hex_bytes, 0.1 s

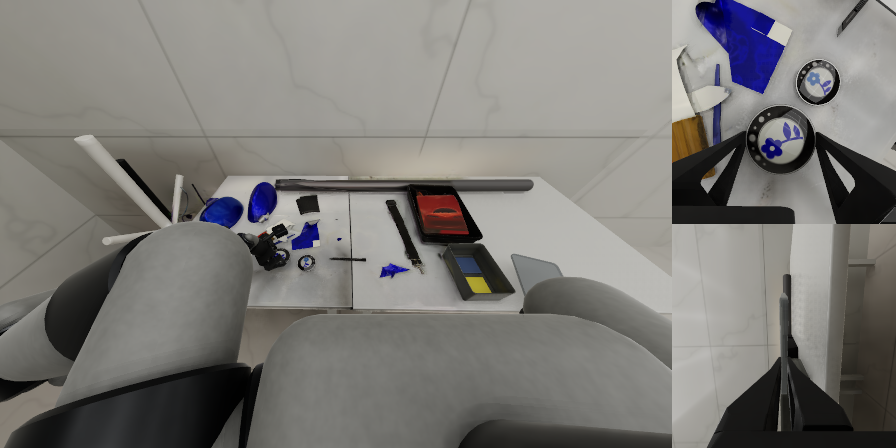R 648 587 185, 34 0 94, -2 100 0, 7. L -220 597 407, 39 88 27, 57 0 -82, 83. Base. Camera 650, 0 72 69, 100 0 0

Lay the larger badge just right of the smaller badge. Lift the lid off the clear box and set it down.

83F7ED8138388107DCFFF80080080080080080030E800800800
